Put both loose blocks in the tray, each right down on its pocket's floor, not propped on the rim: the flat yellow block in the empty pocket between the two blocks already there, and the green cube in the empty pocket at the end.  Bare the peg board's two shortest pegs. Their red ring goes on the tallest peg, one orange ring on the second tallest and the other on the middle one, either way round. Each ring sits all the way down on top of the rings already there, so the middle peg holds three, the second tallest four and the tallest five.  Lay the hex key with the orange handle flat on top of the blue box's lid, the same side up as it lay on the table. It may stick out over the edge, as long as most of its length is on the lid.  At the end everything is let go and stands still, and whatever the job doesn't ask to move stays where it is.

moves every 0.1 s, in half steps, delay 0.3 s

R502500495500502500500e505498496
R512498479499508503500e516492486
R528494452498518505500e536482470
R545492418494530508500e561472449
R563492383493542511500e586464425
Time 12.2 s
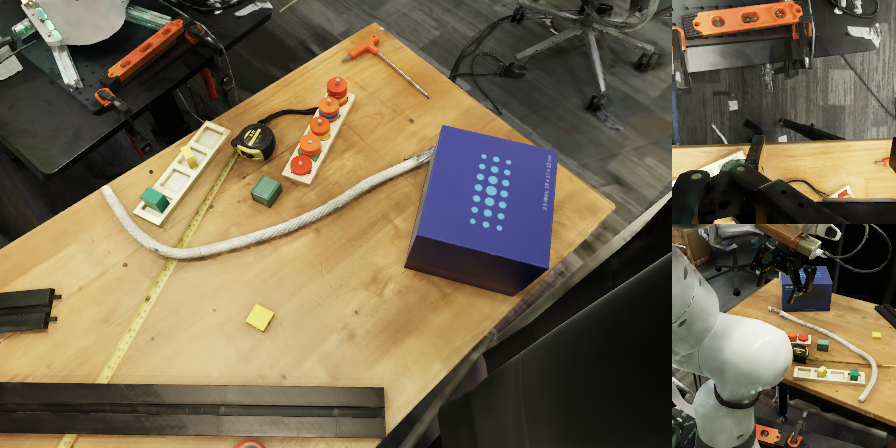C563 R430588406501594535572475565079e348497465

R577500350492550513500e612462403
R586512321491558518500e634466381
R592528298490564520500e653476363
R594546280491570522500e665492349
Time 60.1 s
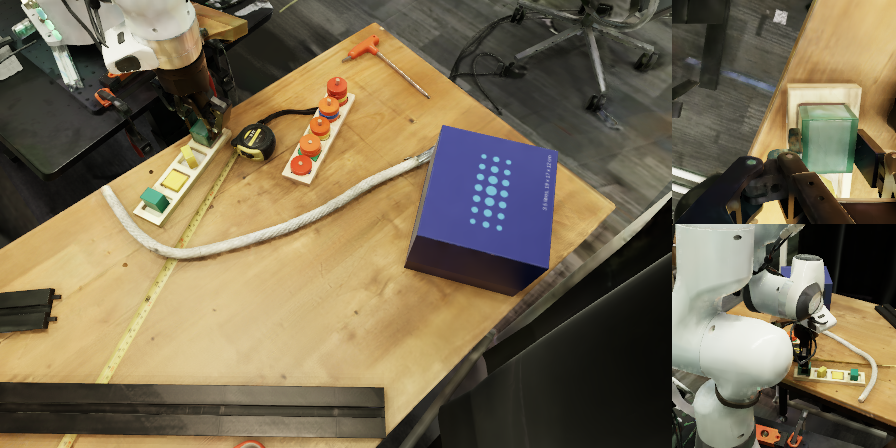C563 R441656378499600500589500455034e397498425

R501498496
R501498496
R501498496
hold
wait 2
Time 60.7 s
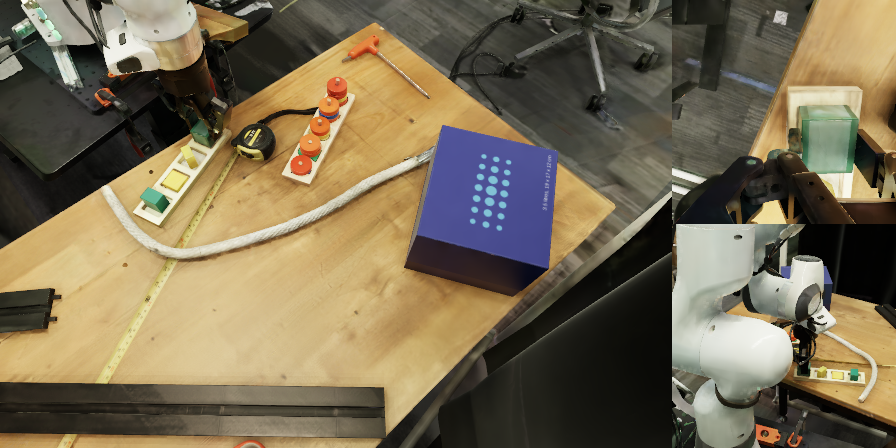C563 R441657378500600500589500455034e397498425

hold
hold
hold
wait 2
R501502502
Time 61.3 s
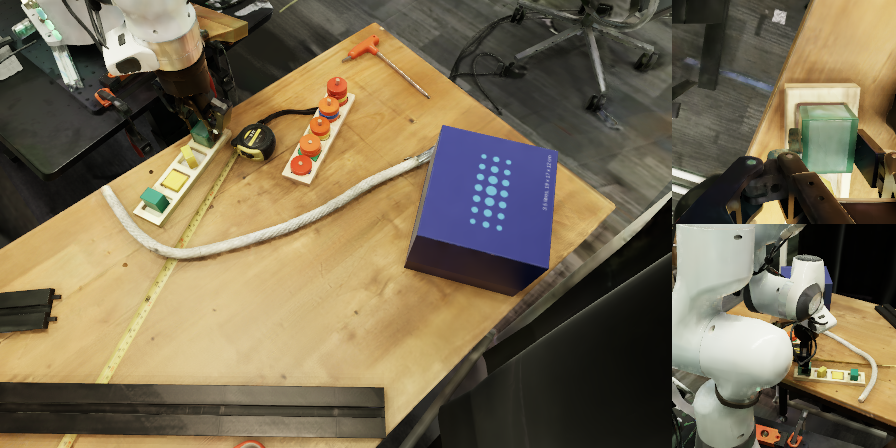C563 R441656377500600500589500455034e397498424

hold
R501504502
R500506500
R500508500
R500510500
R499508498
R501506497
R501502497
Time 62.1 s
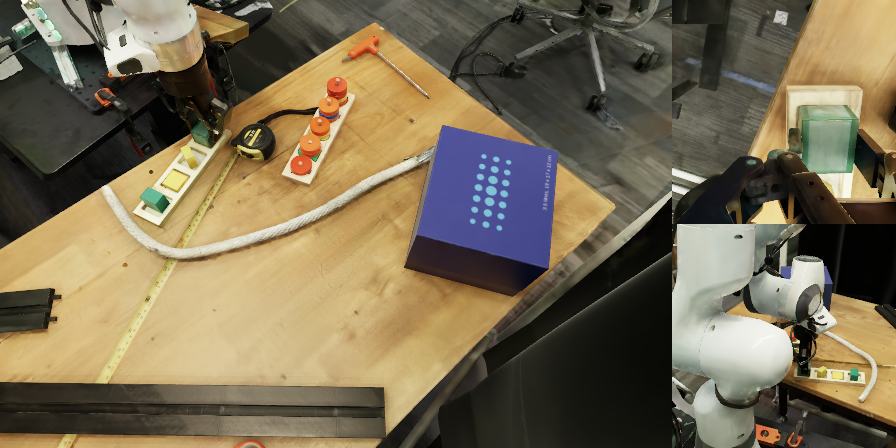C563 R441657378499600500589501455034e398499424

hold
hold
hold
hold
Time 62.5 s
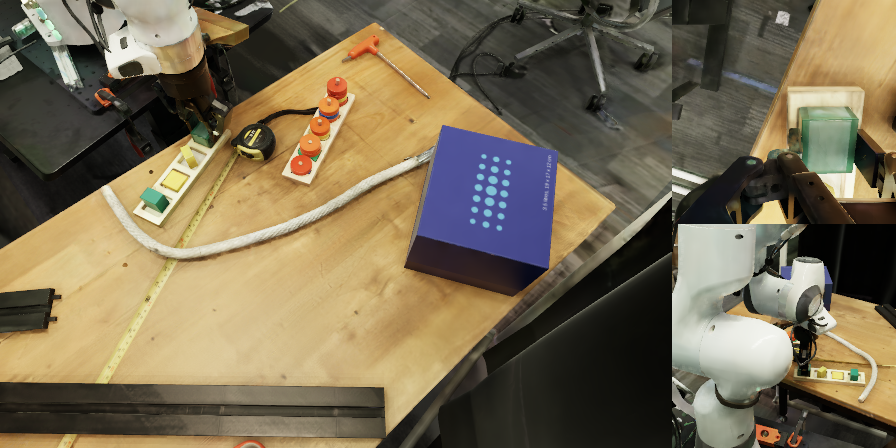C563 R441658378499600500589501455034e398499424

hold
hold
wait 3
R500506500
R500510500
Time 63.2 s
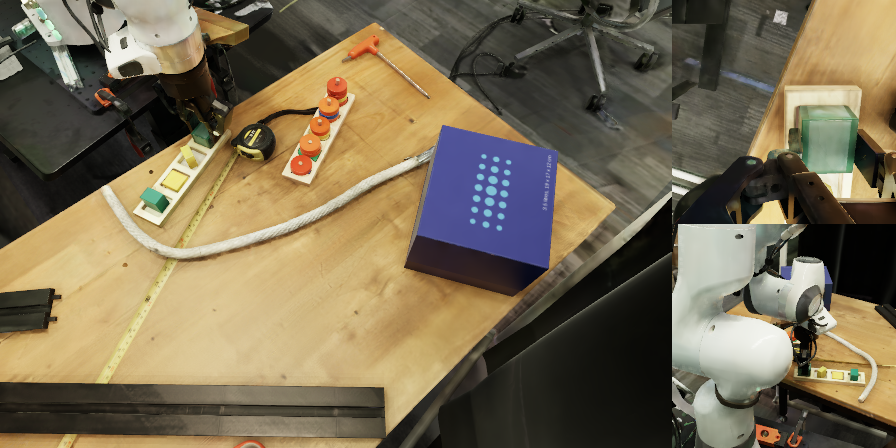C563 R441658378499600500589500455034e399499423

R500510500500502500517
R500508500500502500517
R500504500500502500517
R500500500500500500512
hold
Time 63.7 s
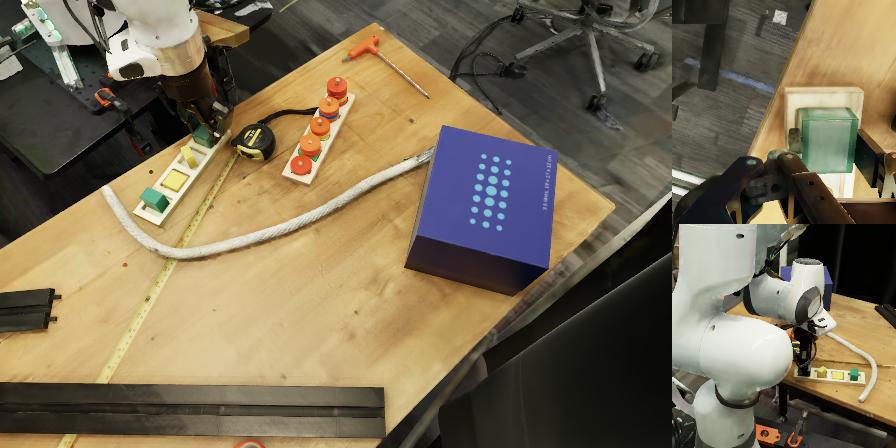C563 R441659378500600500589500455039e399500423

hold
hold
hold
hold
